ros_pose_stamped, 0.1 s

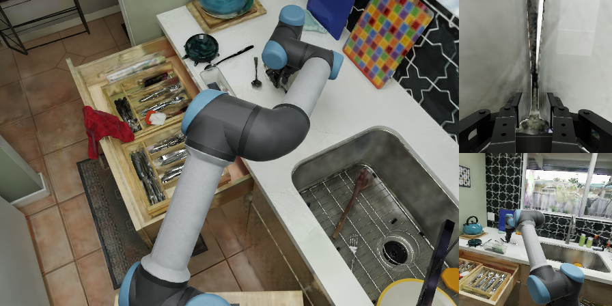R 810 -239 28, 0 0 -100, -49 87 0, 27. Camera -91 -41 1058, 51 -1 -86, -2 -100 0
pose: {position: {x: 0.8101, y: -0.2389, z: 0.0282}, orientation: {x: -0.256, y: 0.967, z: 0.002, w: 0.000}}
gripper: {position: 0.0268}

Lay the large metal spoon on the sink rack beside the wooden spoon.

pose: {position: {x: 0.8092, y: -0.2393, z: 0.0216}, orientation: {x: -0.256, y: 0.967, z: 0.002, w: 0.000}}
